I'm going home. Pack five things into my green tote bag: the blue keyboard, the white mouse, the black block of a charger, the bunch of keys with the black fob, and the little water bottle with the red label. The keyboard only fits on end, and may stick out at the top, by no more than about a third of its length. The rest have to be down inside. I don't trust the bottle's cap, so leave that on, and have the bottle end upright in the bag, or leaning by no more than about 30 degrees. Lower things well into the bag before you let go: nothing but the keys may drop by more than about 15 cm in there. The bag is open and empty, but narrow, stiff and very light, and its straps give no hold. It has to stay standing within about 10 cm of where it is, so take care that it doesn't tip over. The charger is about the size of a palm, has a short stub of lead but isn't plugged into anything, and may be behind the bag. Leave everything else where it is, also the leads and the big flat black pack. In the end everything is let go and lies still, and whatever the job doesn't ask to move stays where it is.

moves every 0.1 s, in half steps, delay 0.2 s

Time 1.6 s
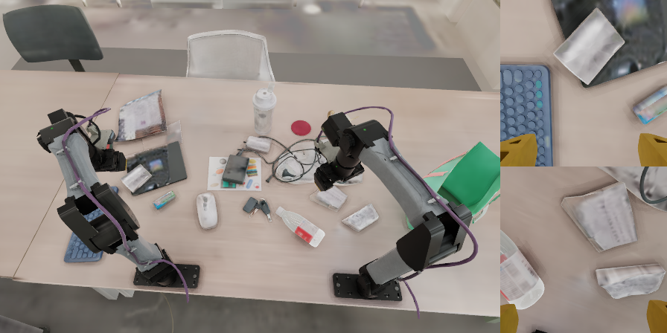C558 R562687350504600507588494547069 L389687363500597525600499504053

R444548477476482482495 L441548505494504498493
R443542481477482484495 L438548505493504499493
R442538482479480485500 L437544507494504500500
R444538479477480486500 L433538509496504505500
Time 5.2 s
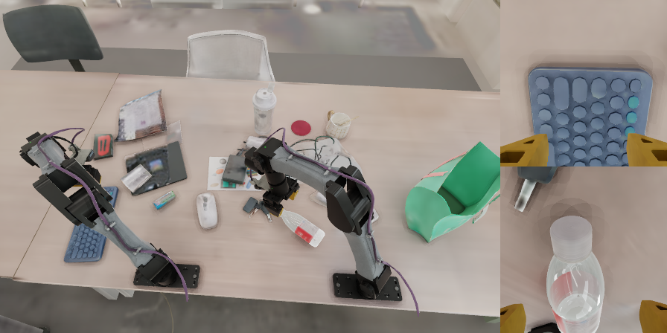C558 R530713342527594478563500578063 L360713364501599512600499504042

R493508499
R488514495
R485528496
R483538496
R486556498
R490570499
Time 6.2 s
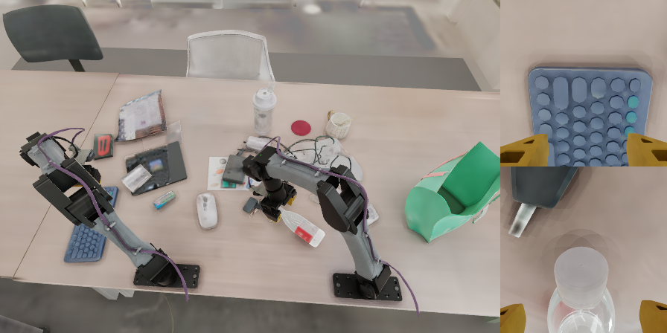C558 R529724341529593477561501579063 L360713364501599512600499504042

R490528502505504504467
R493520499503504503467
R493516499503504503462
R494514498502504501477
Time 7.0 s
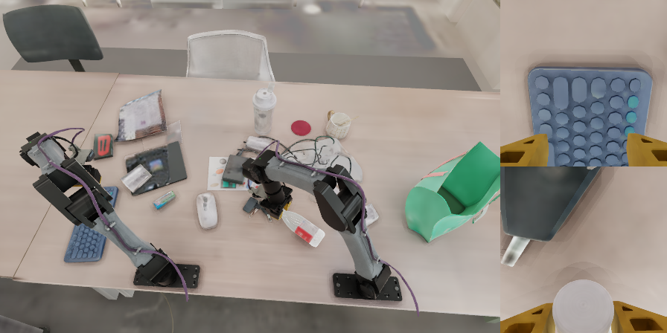C558 R528727341528593478561500579028 L360713364501599512600499504042

R491468508505504507490
R488438514509504511490
R488440514509504511490
R484422531519506521490
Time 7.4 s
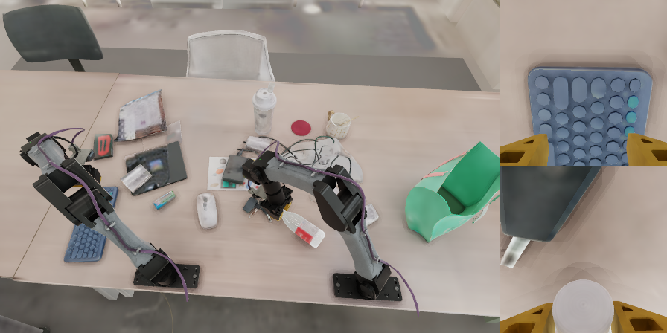C558 R528727341528593478562500578028 L360713364501599512600499504042

R484406544527508530490
R480388559536510541490
R476380569543510549490
R483388570543512549490
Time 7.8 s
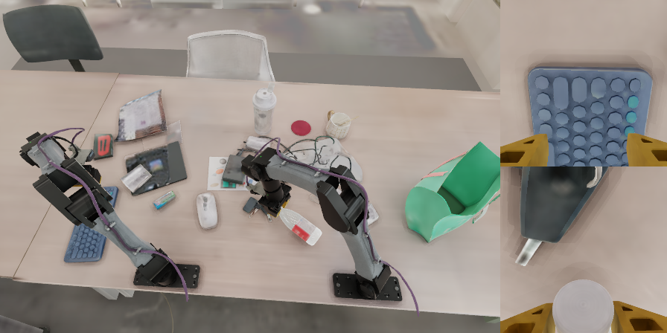C558 R525721344519597484563500578028 L360713364501599512600499504042

R487400565542510546490
R491412558541510545490
R491412558542508546490
R494410557545508549490
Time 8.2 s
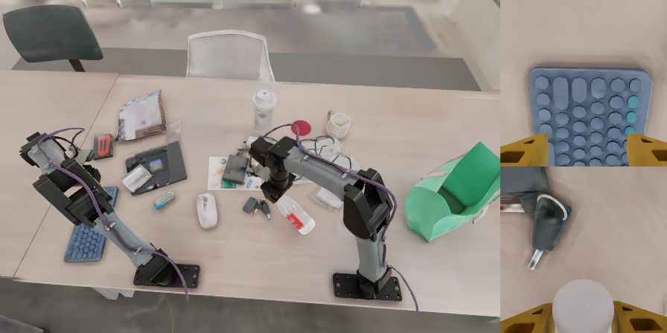C558 R522709352498600501567500574028 L360713364501599512600499504042

R492404559550508550490
R493406555551506551490
R493406555554506553490
R497408550557506553490
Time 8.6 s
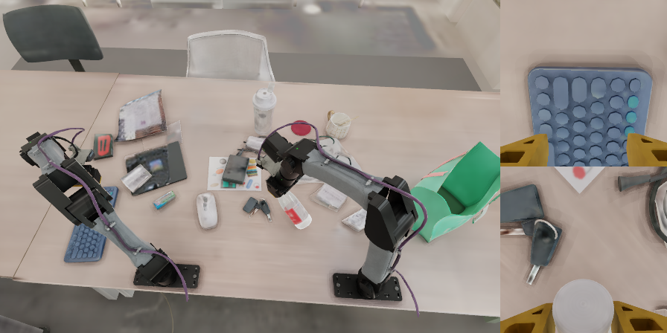C558 R524703356482597516570501572028 L360713364501599512600499504042

R499406548559506554490
R500402547562506554490
R501400545563506555490
R507404542566508555490 L502516520494502500500
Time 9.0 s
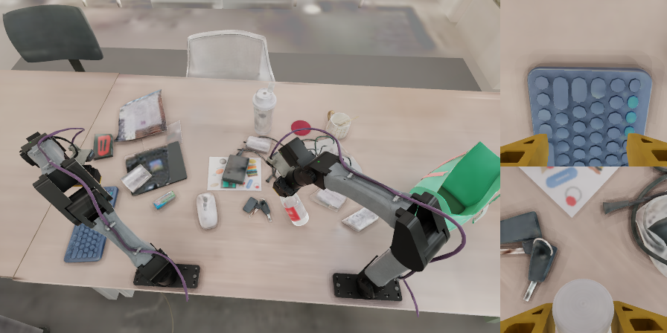C558 R527699356464587534572502570028 L360713364501599512600499504042

R512408536566508555490 L501534540487502500500
R519412527567510554490 L500550550480502499500
R529416522568512552490 L509560549474502499500
R535426514567512548490 L511556530473502501500
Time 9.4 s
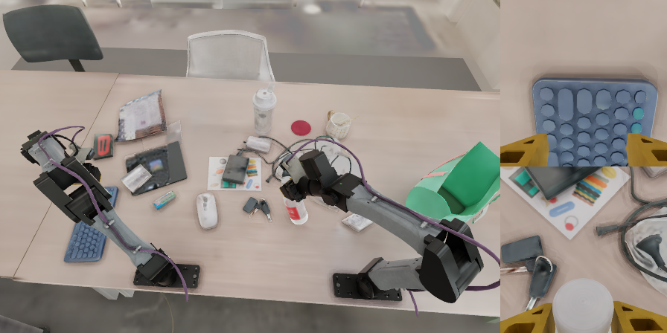C558 R531696354450571549573503569027 L359716370501599510600498503042

R539436509561512543490 L505544512475500502500
R534442513551512535490 L500530500479498503500
R523460516538510524490 L498526493481498505500
R517476520527510515490 L502526488482498503500
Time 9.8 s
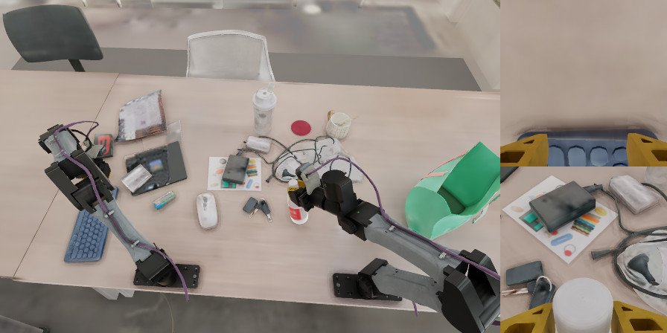C558 R535693351440547564574503567027 L360725376503600502600497501042

R516486518521508510490 L505528488482498503500
R517488517516508506490 L503522490485500503500
R516492516512508505490 L502520488486500504500
R515496513509508502490 L502518488486500504500
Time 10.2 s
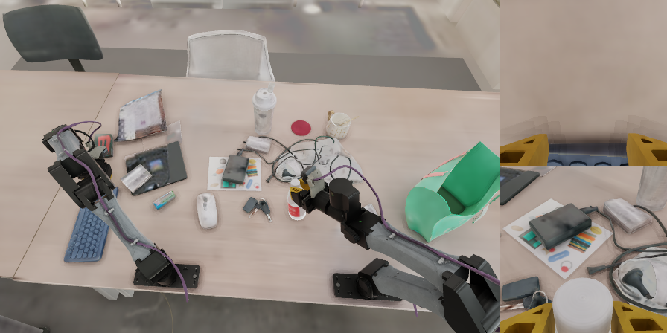C558 R536692352438538568574502567027 L360729376503600497600497502042

R517500511507508501490 L502520488486500504500
R517504511507508501490 L502524488486500504500
R518506510506508500490 L502524488487500503500
R518506510506508500490 L502518488489500504500
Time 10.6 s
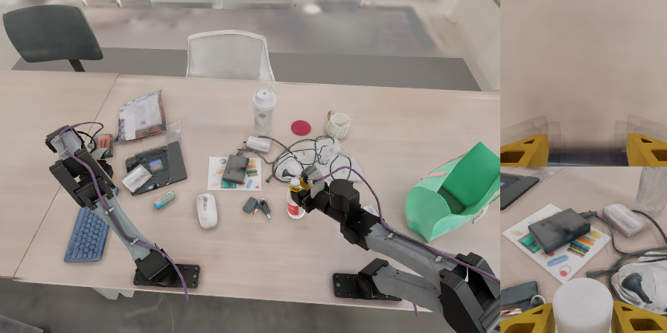C558 R535692352437537569574502567027 L360731376503600495600497502042

R519506508504508498490 L501512490489502504500
R519506508503508497490 L501508490491502505500
R519508508503508497490 L499508492492502504500
R519508508503508497490 L502506491492502504500
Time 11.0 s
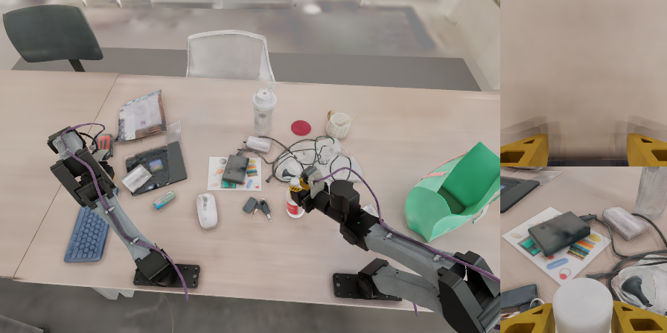C558 R535692353437535569574501567027 L360732376503600493600497503042

R518508507501506498490 L502506491492502504500
R516508506500506497490 L502506491493502502500
R516508506500506497490 L502506491494500500500
R516508506500506497490 L501506493
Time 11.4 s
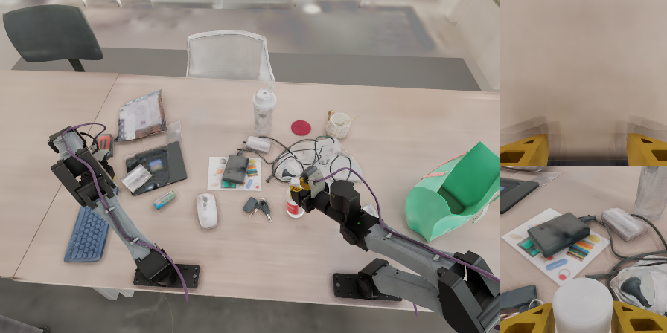C558 R536692353437535570575501567027 L360732376501600492600499502042

R515506504500506497490 L502504494
R512506505500506497490 L502502494
R510508503 L503500497
R510508503 L503500497
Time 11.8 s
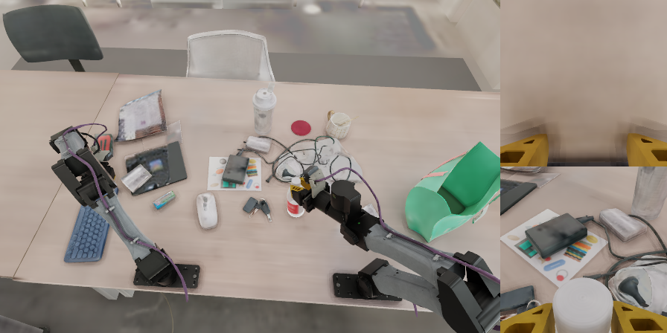C558 R536692353438534570575502566027 L360733375501600491600499502042

R509506502 L503500497
R509508502 L503500497
R510508503
R510508503
R509508502
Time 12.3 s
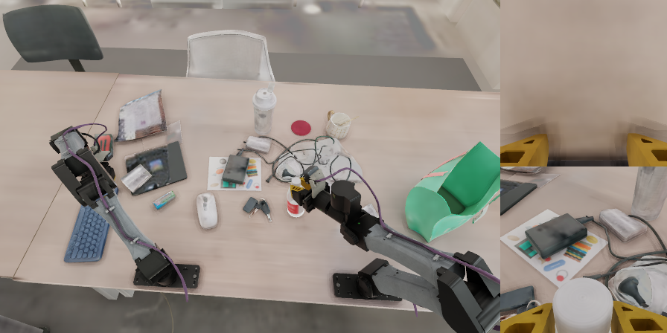C558 R536692353438534570575501566027 L360733375502599490600498502042

R509508502
R510506503498504496490 L502500494500502500500
R510508503498504496490 L504504485500504500500
R509508502 L509504476500506500500
R509508502 L513502469500508500500
R509508502 L516498462498512499500
R509508502 L515502460498514499500
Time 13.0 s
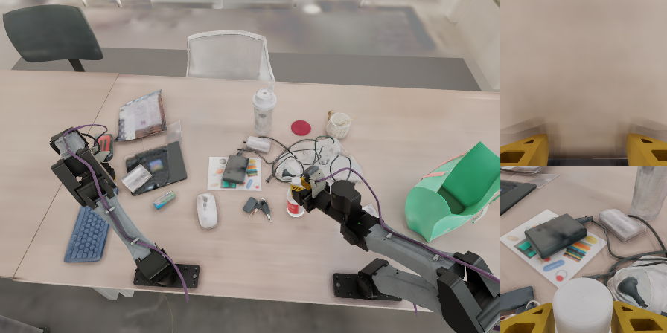C558 R536692353438534570575501566027 L361733373501600490600499501042

R509508502 L516500453498516499500
R509508502 L522498440495518496500
R509508502 L523496423491520495500
R509508502 L518500416491520495500
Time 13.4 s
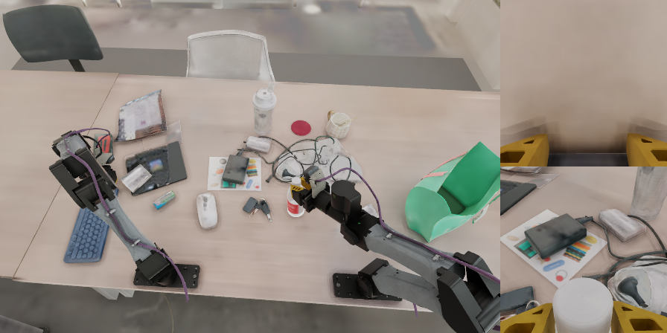C558 R536692353438534570575501566027 L364733371499600494600501496042

R509508502 L506502403490516497500
R509506502 L495504397490512499500
R509508502 L488500393490508499500
R509506502 L485504391492508501500
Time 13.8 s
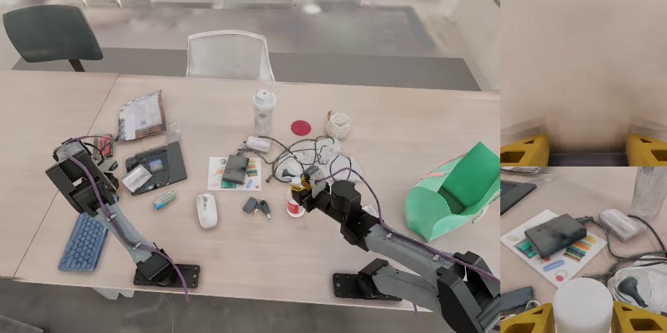C558 R536692353438534571575501566027 L367733363501600494600499490042

R509508502 L483502389489508501500
R509508502 L484504388489508501500
R509506502 L484502388487506503500
R509508502 L486504386487504503500
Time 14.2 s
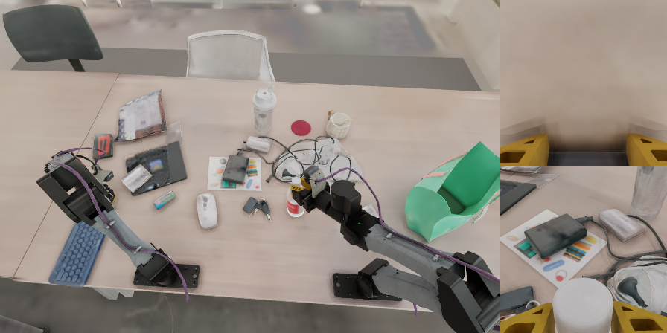C558 R536692353438534571575501566027 L365733352502600496599498489042

R509508502 L489508392487504503500
R507508501 L490510400487504503500
R509508502 L493514415487504503500
R509508502 L495508425486504501500
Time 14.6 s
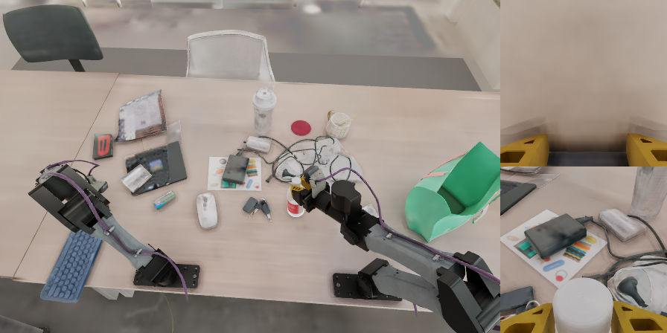C558 R536692353438534571575502566027 L363733341501600497599499489042

R507508501 L499508436486504501500
R507506501 L499502442484504500500
R507506501 L501470452483502501500
R507506501 L502440463483502501500
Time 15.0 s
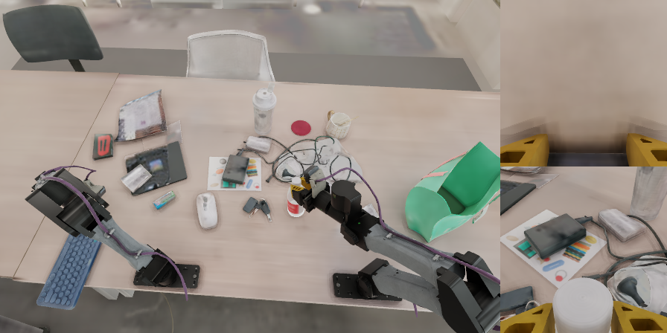C558 R536692353438534571575502566027 L362733339501600498599499488042

R507508501 L500404448487502500500
R507506501 L495376441496502502500
R507506501 L490356421510502503500
R507506501 L488352412520504504500
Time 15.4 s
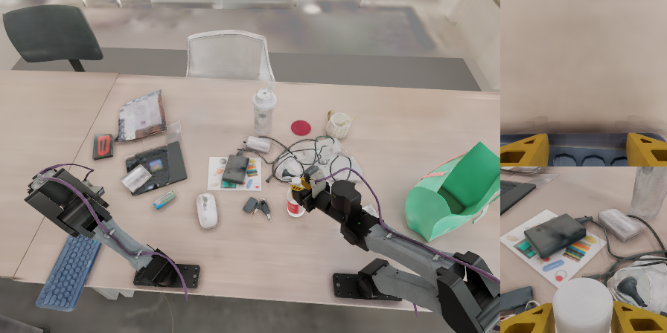C558 R537692353438534571575502566027 L363726334504600492599495489042

R507508501 L490358406527506502500
R507508501 L496366411530510499500
R507506501 L506406450524514499500
R507506501 L513438485518516500500
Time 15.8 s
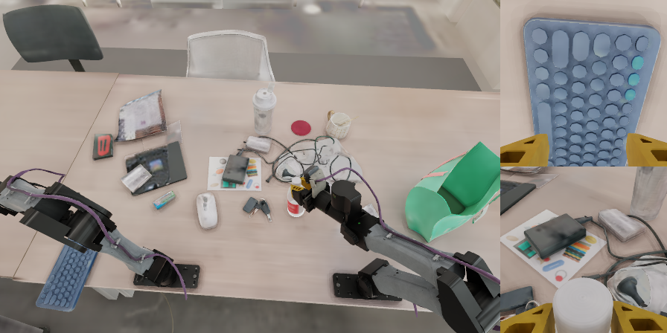C558 R537692353438534571575502566027 L358707317502600500600498494042

R507508501 L518464510513516500500
R507508501 L513472516513512503500
R507506501 L500500500500500500500
R507508501 L500500500
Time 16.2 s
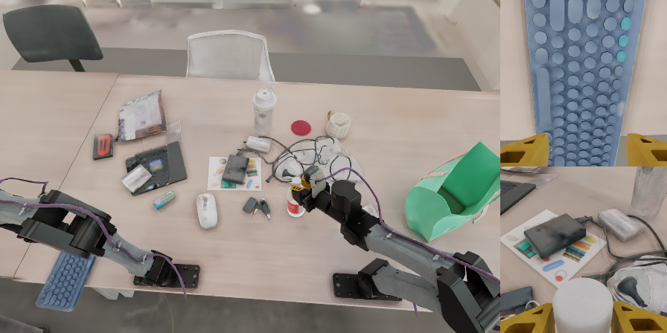C558 R537692353438534571575502566027 L359703313506600503599494491042

R507506501
R507506501
R507508501
R507508501
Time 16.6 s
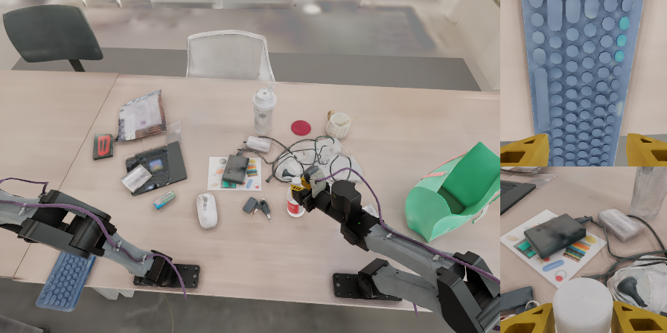C558 R537692353438534571575502566027 L359703313506600502599494492042

R507506501
R507506501
R507508501
R507508501
R507506501
R507506501
R507508501
R507506501 L499496502
R507506501 L499496502
R507508501 L499496502
R507508501 L499496502
R507506501 L497496500
R507506501 L497496500
R507508501 L497496500
R507508501
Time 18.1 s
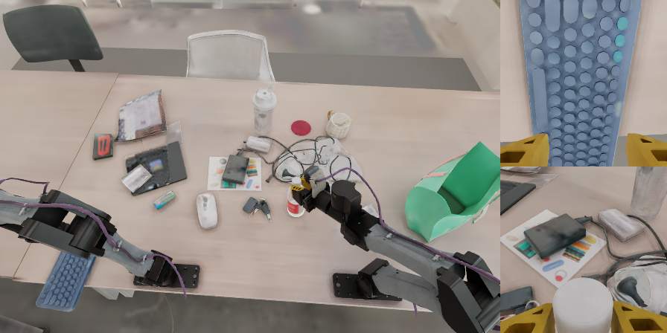C558 R537692354438534571575502566027 L359703313506600502599494492042

R507506501
R507508501
R507506501
R506506500498502496534
R507506501498504496534
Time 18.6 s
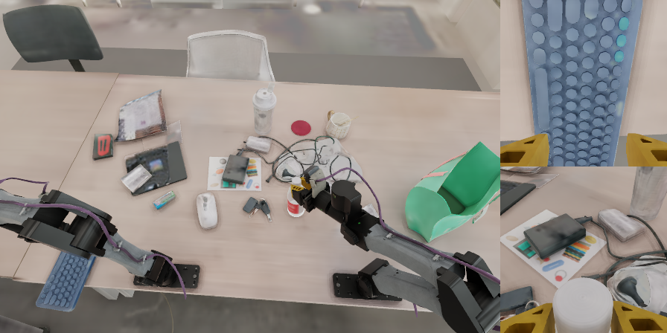C558 R537692354438534571575502566027 L359703313506600502600495492042

R504502501500502497524
R495472506510500503500
R488458508515498507500
R488458508514498509500
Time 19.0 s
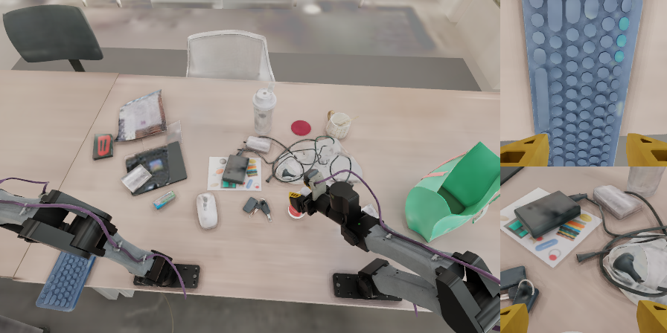C558 R539698352442542570577501564060 L359703313506600502600495492042

R488458508503498500500
R489458507492498491500
R491462505479498482500
R495480496468498473500
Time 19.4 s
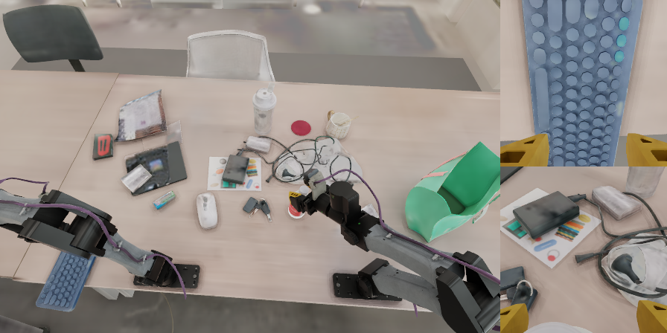C558 R538695354442543570577500563060 L359703313506600502600495492042

R502506486457498467500
R504528480450498460500
R505538473447498458500
R507534470447498458500
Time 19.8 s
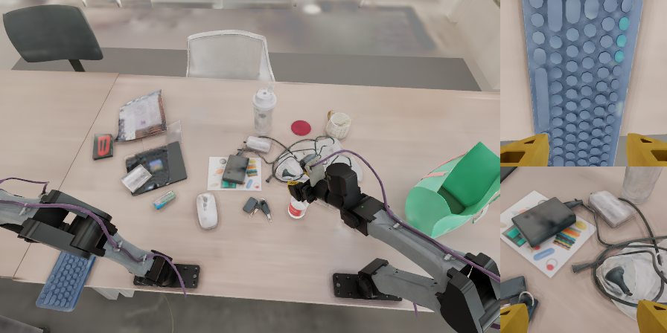C558 R537688357448556564578500563060 L359703313506600502600495492042

R509528468448498459500
R511524468448498459500
R511522465448498459500
R514522462447498458500
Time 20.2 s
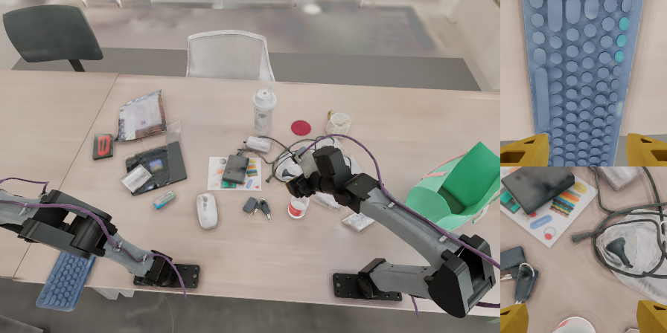C558 R537689357460576550578500563060 L359703313506600502600495492042

R515522460459498468500
R516522462470498477500
R516522462479498485500
R509514471485498490500
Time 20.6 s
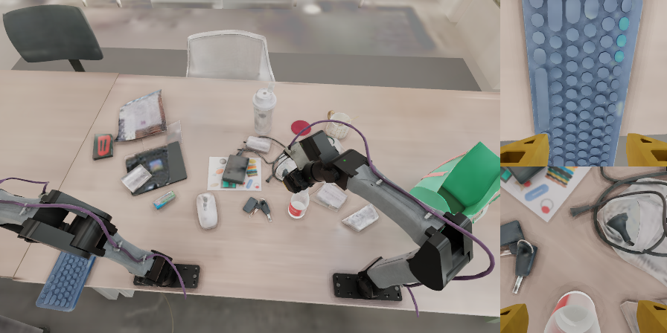C558 R537690356471589536578500563060 L359703313506600502600495492042

R502508478490498494500
R500506482491498495500
R499504486494498495500
R499504492
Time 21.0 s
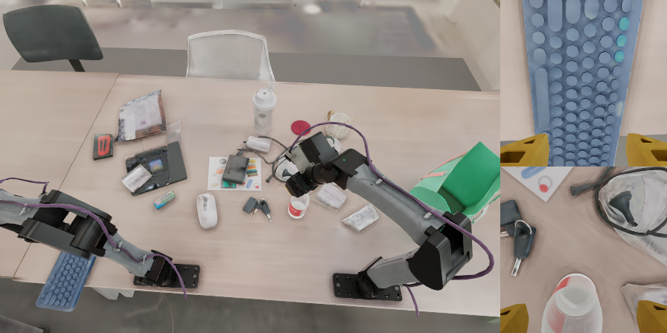C558 R538691353474591532578500563060 L359703313506600502600495492042

R500504497
hold
hold
hold
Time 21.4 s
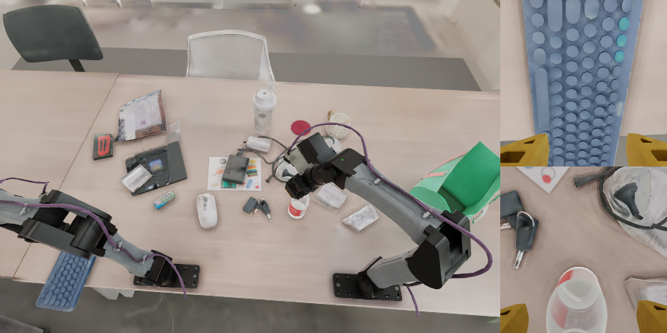C558 R538692352475592530577500564060 L359703313506600502600495492042

hold
R507506485
R514514468
R515524466
R513526472
R505514491505504507500
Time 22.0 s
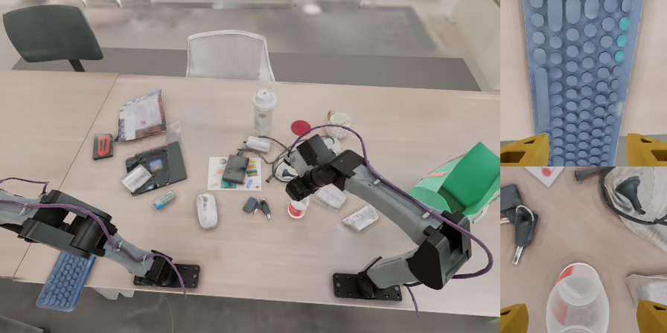C558 R540694349477593528576500565060 L359703313506600502600495492042

R500504500506504508500
R497496503506504508460
R497494503506502508460
R499494502506502508468
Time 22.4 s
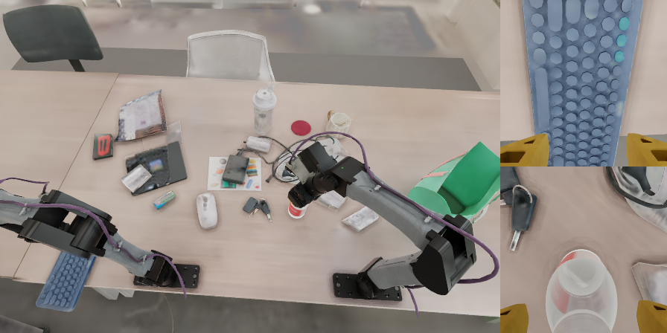C558 R541696347477593527576500565040 L359703313506600502600495492042

R499494502505502507476
R499496502503502505477
R497496503503502505478
R497486503502502504479
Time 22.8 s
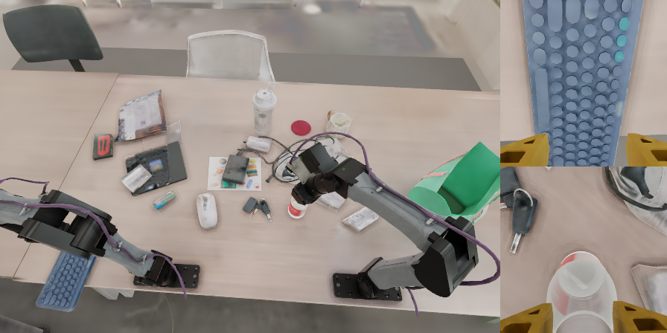C558 R541696347476593529577500564030 L359703313506600503600495492042

R499476502
R511444512502506501490
R526412522504512501490
R553386539504522501490
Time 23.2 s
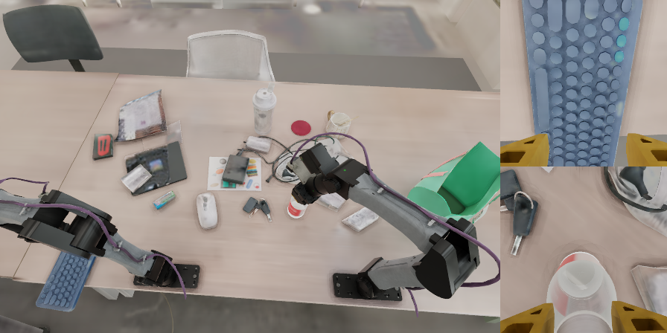C558 R541695347475592530577500564029 L359703313506600503600495492042

R584388547503530500490
R603400545498534496490
R606412539495534493490
R605420533494532492490
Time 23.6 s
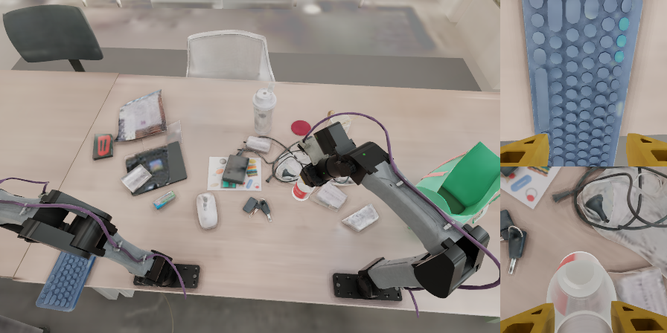C558 R550675357476588541586499551028 L359703313506600503600495492042

R605428533494532492490
R611432530494534492490
R613430527494534492490
R617430522496536492490
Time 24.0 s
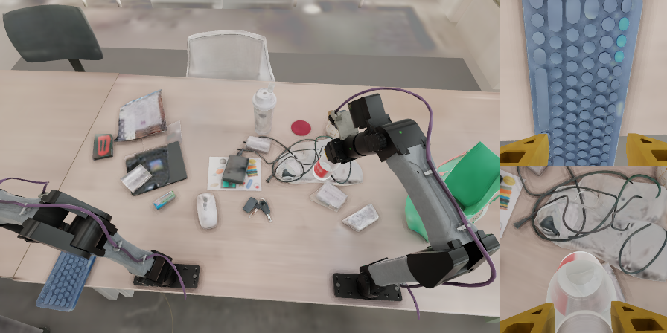C558 R566659365484586549595499532028 L359703313506600503600495492042

R621434518498536493490
R626442509500536494490
R627446504500538494490
R613460496500534494490
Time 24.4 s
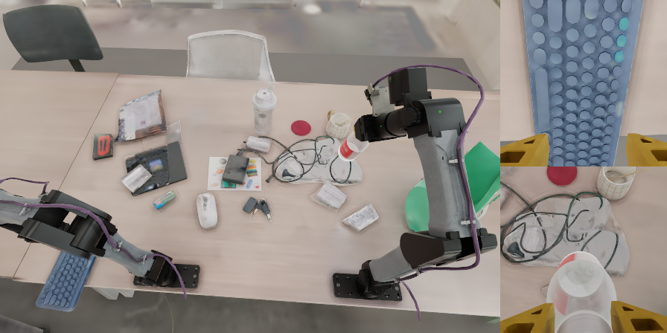C558 R585644371496582556599498510028 L359703313506600503600495492042

R599472491500528494490
R588482488498526496490
R563490493497518497490
R566488493500518497490
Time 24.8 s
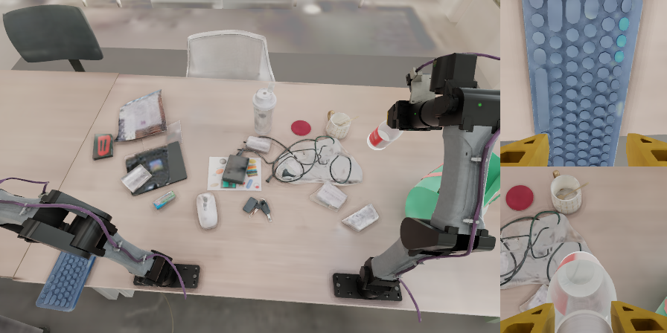C558 R602636370507579560600498491028 L359703313506600503600495492042

R570488488501522496490
R587482484504526495490
R566484490503520497490
R565484484503520497490
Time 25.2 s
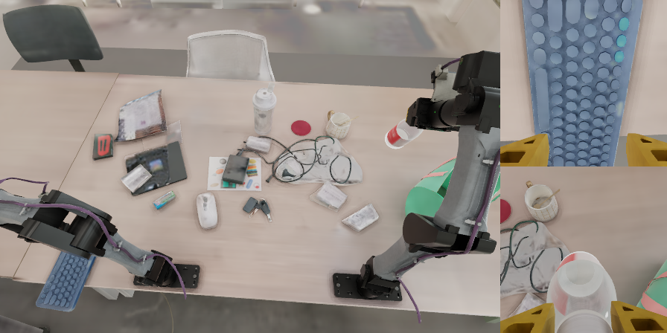C558 R613632368516577562598497479028 L359703313506600503600495492042

R569488480503522497490
R584488471503528497490
R565490479503522497490
R560484475505522497490
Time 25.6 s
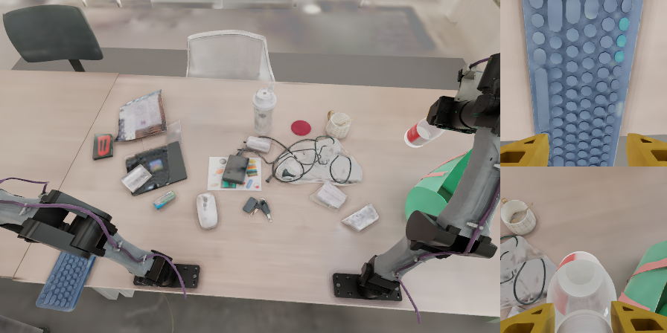C558 R624629364525575562594497466028 L359703313506600503600495492042

R565484469505524497490
R582478459507530495490
R563476469507524495490
R559476466508522494490
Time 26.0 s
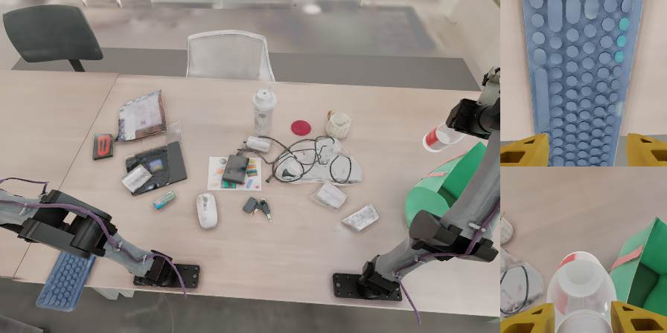C558 R636627358535573559588497452028 L359703313506600503600495492042

R566486464505524497490
R580494457504530498490
R563492469504522498490
R553492477505518497490
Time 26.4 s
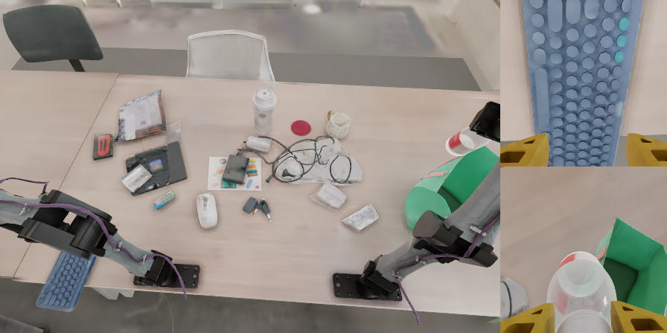C558 R644625352543571556581497442028 L359703313506600503600495492042

R547492482504516495490
R548490483504516495490
R546490486505514494490
R543490489505512494490
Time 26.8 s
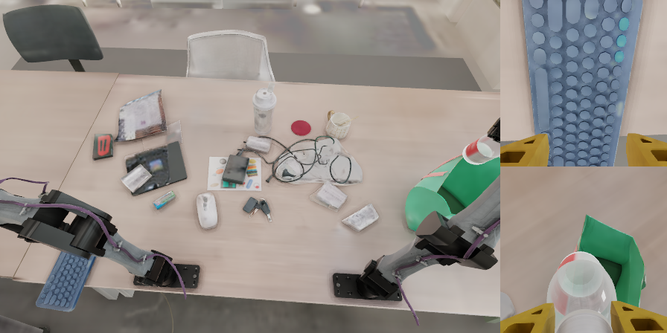C558 R651625346548571552575498434028 L359703313506600503600495492042

R541490495505510494490
R537490497505510494490
R535490498505508494490
R535490498505508494490
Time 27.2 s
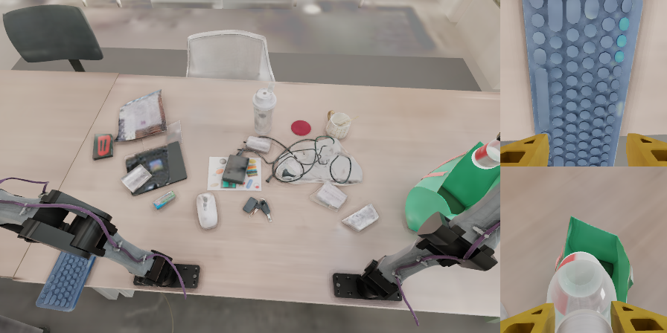C558 R654624344550570550572498431028 L359703313505600503600495492042

R537492497504510495490
R533492501504508495490
R529492506504506495490
R526492506504504495490
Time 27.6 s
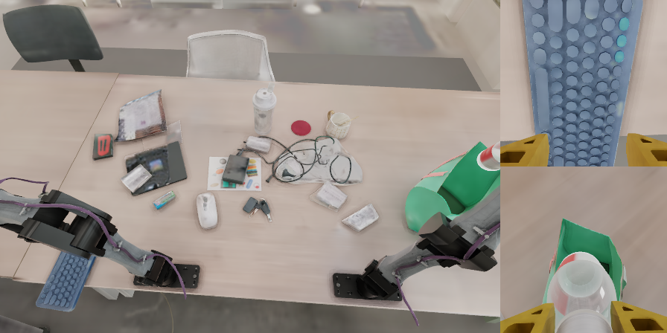C558 R656624342552570549570498428028 L359703313505600503600495492042

R525492508502504494490
R525492508502502494490
R524492509502502494490
R520494507502502494490
R515494504
